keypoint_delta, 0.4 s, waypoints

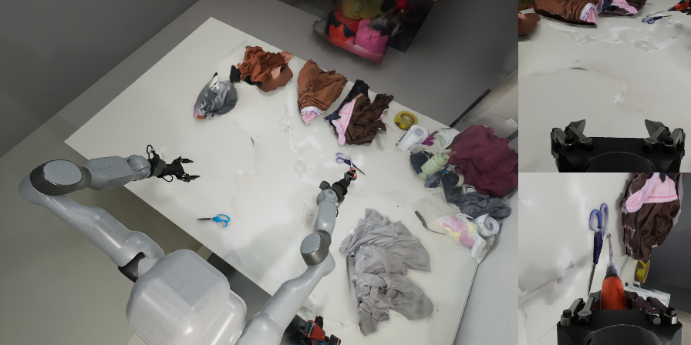R 501 1276 608, 63 43 65, 15 -88 45, 34. L -304 1147 571, 65 67 35, 47 0 -88, 88. Camera 1367, 0 90 43, 100 0 0

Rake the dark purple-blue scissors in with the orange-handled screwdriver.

R467501459505471515496532484 L500500500502500496498500504
